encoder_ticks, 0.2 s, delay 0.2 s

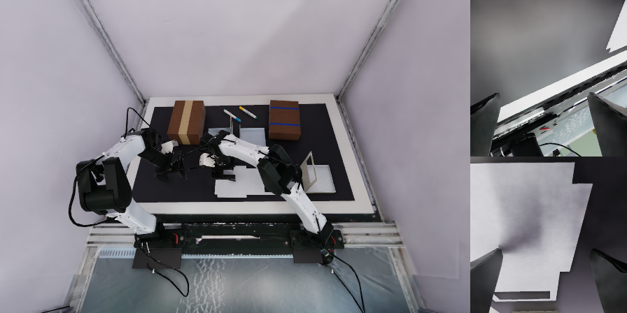R joints 51 139 117 -68 2 -39, 297 25 22, 2 -1 -100, 100 0 2, 90. L joints 6 97 62 -61 26 10, 240 264 74, -3 -46 -89, -2 -89 46, 89. Camera -101 -15 855, 49 3 -87, 1 -100 -3
2626,3628,3380,1273,2066,1610,90,2119,3149,2754,1355,2346,2157,89

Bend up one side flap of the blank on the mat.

2625,3634,3349,1307,2067,1615,91,2119,3149,2754,1355,2346,2157,90
